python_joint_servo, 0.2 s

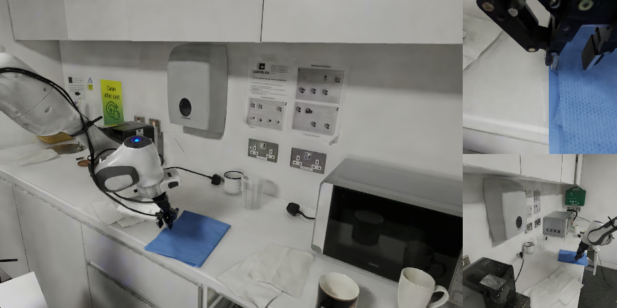R joints 14 -7 -17 -148 21 158 -47, 507 -8 44, 30 15 -94, 45 -89 0, 32. Camera 71 -788 583, 65 70 -30, 74 -67 4
arm.servo_j([0.252, -0.123, -0.291, -2.590, 0.370, 2.758, -0.814])
arm.gripper.move(0.032)

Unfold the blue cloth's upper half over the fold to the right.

arm.servo_j([0.268, -0.088, -0.287, -2.581, 0.402, 2.783, -0.812])
